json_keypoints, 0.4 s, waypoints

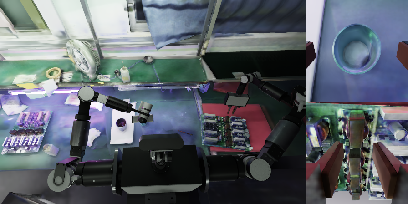R 438 -560 137, -28 5 -96, -16 -99 0, 27. L 433 92 118, 53 2 -85, 4 -100 0, 74. Camera -179 34 1245, 55 -1 -83, -4 -100 -1
{"right": {"points": [471.1, -565.2, 252.3, 441.4, -536.6, 137.2, 433.7, -582.9, 137.2]}, "left": {"points": [369.7, 89.7, 219.2, 435.2, 45.1, 117.6, 431.7, 139.0, 117.6]}}

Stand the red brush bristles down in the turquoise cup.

{"right": {"points": [471.0, -565.4, 252.3, 441.3, -537.3, 137.2, 433.8, -582.4, 137.2]}, "left": {"points": [427.2, 75.3, 345.4, 507.5, 24.6, 258.4, 509.1, 118.3, 255.8]}}
